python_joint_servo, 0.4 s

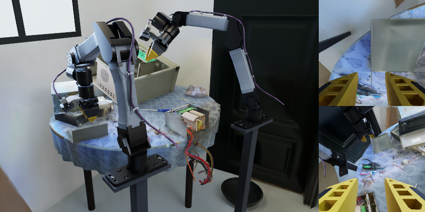R joints 31 112 119 -63 -44 -18, 333 27 296, -3 80 -60, 89 -26 -39, 36. L joints 5 100 75 -66 0 -80, 310 334 96, -1 0 -100, 100 -9 -1, 37. Camera -597 677 490, 75 -57 -35, -61 -80 0
right.servo_j([0.545, 1.958, 2.073, -1.108, -0.773, -0.313])
right.gripper.move(0.036)
left.servo_j([0.081, 1.743, 1.311, -1.146, 0.006, -1.395])
left.gripper.move(0.037)

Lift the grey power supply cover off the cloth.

left.servo_j([0.079, 1.758, 1.237, -1.055, 0.000, -1.388])
left.gripper.move(0.036)
